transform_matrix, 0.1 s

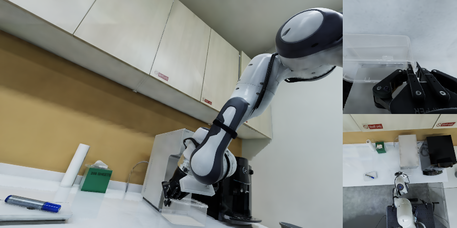R 639 101 62, 56 -2 -83, 4 100 1, 14. Camera 79 459 182, 83 -42 37, -51 -83 21
matrix: -0.829 0.039 0.558 0.639 0.035 0.999 -0.017 0.101 -0.559 0.005 -0.829 0.062; gripper: 0.014

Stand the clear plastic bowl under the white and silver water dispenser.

matrix: -0.819 0.022 0.573 0.639 0.020 1.000 -0.010 0.097 -0.573 0.003 -0.819 0.065; gripper: 0.000
